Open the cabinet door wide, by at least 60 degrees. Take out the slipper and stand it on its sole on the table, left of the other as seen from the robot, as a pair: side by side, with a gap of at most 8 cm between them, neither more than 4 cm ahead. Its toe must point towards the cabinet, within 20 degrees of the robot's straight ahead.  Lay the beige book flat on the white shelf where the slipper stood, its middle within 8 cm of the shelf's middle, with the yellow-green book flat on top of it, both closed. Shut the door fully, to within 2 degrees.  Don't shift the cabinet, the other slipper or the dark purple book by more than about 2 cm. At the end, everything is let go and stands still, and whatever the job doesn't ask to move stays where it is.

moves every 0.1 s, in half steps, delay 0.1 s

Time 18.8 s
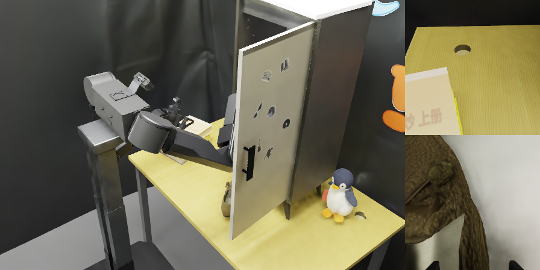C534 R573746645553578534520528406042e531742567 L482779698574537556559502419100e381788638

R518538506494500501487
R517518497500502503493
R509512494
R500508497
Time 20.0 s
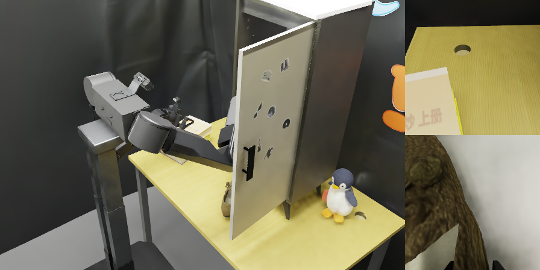C534 R575752646552579533520527406022e532741568 L482779698574537556559502419099e381788638

R501452498e528448496
R507438500e532434494
R518444493500500490490
R512464494503502492490
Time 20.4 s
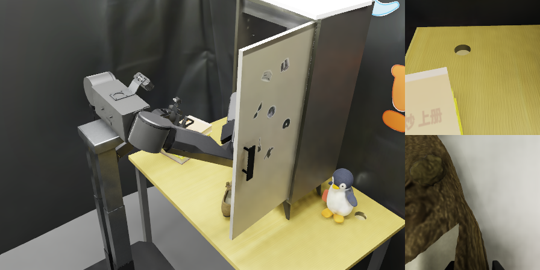C534 R574747647549581532519526405021e535735568 L482779698574537556559502419099e381788638

R502484497
R501486498
R501486498
R501486498
R501488498
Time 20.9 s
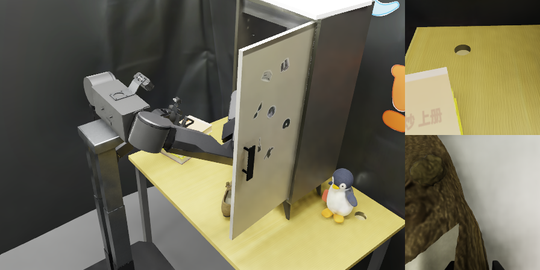C534 R575745647550580532519527405021e536733568 L482779698574537556559502419099e381788638

R503490500
R503492500
R503492500
R503494500
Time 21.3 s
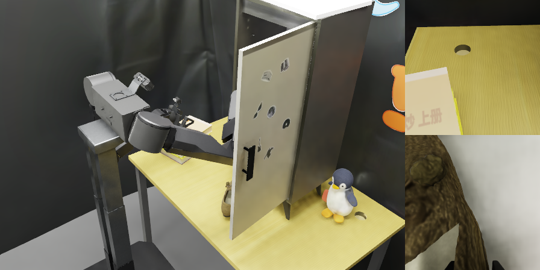C534 R575745646550580533519527406021e536733567 L482779698574537556559502419099e381788638

R503496500
hold
hold
R495490494506500485490
R488482486515502469490
